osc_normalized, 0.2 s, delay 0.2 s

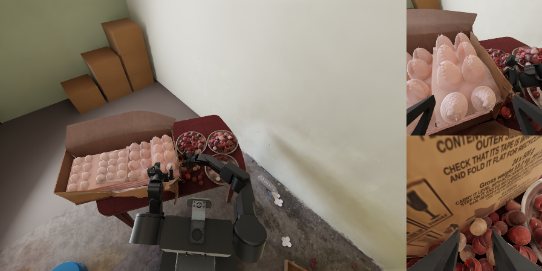R 524 157 90, 18 79 -59, 96 -26 -5, 41. L 364 247 284, 93 2 -36, 3 -100 1, 99. Camera -110 -20 1204, 63 4 -78, 7 -100 1

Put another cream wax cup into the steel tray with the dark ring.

[0.017, 0.012, -0.034, 0.006, -0.027, 0.035, 0.17, 0.000, 0.000, 0.000, 0.000, 0.000, 0.000, -0.98]
